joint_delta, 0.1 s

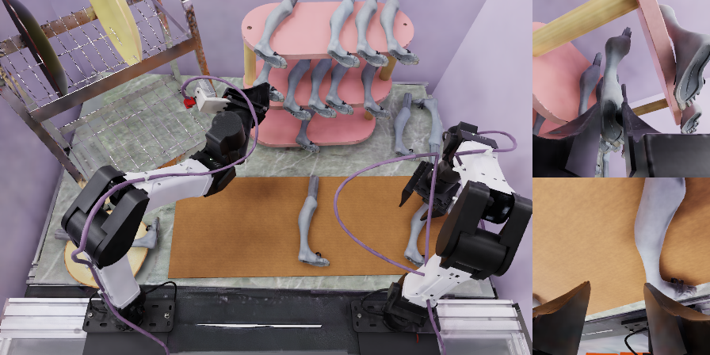R joints -21 93 65 -60 -4 16, 248 -376 83, 8 5 -100, -60 -80 -9, 56. L joints -40 100 61 46 -32 -62, 445 12 288, 98 -15 10, -15 -38 91, 22. Camera -184 19 944, 52 -2 -86, 0 -100 3

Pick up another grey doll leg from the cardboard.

R471503475517545455499 L511531521458491513478
